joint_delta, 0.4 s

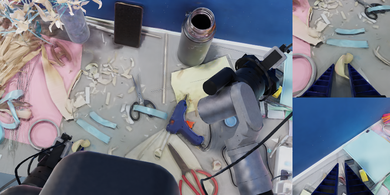R joints -26 -24 21 -88 20 71 -19, 511 -341 85, 65 -49 -58, -60 -80 0, 16. L joints 29 39 -41 -124 -35 35 38, 198 155 11, 68 -21 -70, -29 -96 0, 33. Camera 122 -60 1151, 22 4 -98, 18 -98 0

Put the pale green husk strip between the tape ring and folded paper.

R500500500500500500500501 L512530498433521539517501
